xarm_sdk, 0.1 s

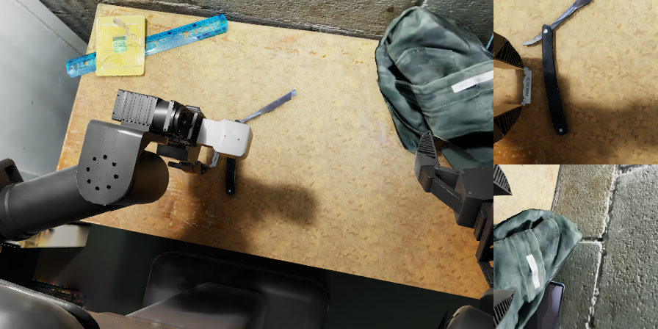R 375 -333 225, 80 21 -56, 26 -97 1, 94. L 309 49 31, -3 -11 -99, -100 7 2, 41. Camera 187 -159 855, 14 15 -98, 20 -97 -13
right.set_servo_cartesian([374.7, -332.6, 225.2, 179.0, -55.9, 15.7])
right.set_gripper_position(850)
left.set_servo_cartesian([309.4, 49.1, 30.9, 178.7, -6.2, -93.8])
left.set_gripper_position(373)

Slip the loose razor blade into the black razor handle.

left.set_servo_cartesian([308.3, 43.0, 27.1, 178.6, -4.2, -90.3])
left.set_gripper_position(319)
